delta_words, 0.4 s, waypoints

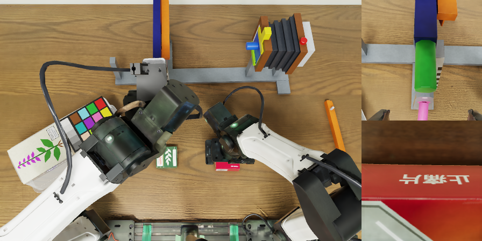R 139 873 189, 1 100 -1, 100 -1 0, 83. L -47 582 263, 0 65 76, 100 -4 3, 41. Camera 890, 1 94 33, 100 -1 0

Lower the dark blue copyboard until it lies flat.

R left 2 up 3 away 3 tipaway 0 open 1 L right 0 tipaway 0 close 1
